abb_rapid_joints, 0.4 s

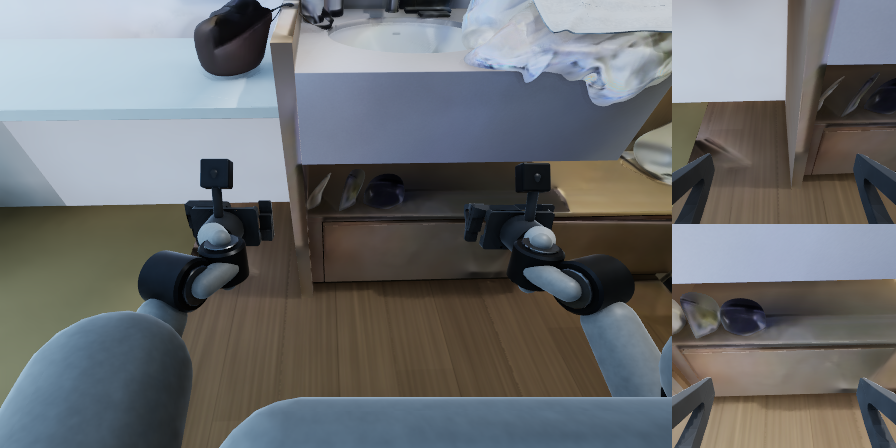R joints 25 34 10 -149 38 43 19, 509 -229 -144, 94 2 -35, 1 -100 -2, 90. L joints 24 34 10 -149 38 43 19, 511 228 -139, 94 -1 -34, -1 -100 1, 89. Torso joints 376. Base. Camera 65 59 266, 70 0 -71, 0 -100 0
T_ROB_R: MoveAbsJ [25.0,33.6,9.9,-148.9,37.9,42.6,18.7], vmax, fine, tool0;
T_ROB_R: g_MoveTo 89.6;
T_ROB_L: MoveAbsJ [24.4,33.6,9.7,-149.1,37.9,42.7,19.0], vmax, fine, tool0;
T_ROB_L: g_MoveTo 89.1;
Set_torso [375.5];
Set_base [0.0,0.0,0.0];

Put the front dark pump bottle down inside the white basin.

T_ROB_R: g_MoveTo 89.3;
T_ROB_L: g_MoveTo 88.8;
Set_torso [405.1];
